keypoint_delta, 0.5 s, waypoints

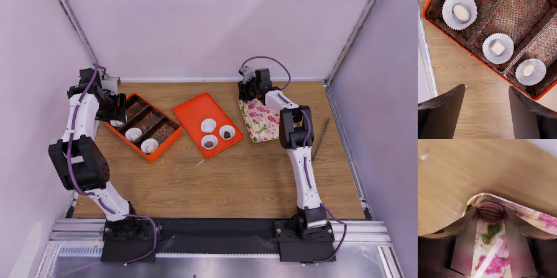R 152 925 834, -44 58 69, 84 0 54, 35. L -374 771 577, 3 88 47, 100 0 -6, 60. Camera 952, -2 85 53, 100 2 0

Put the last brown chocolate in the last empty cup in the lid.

R466397467499518475482517479 L500500500505501500496501500
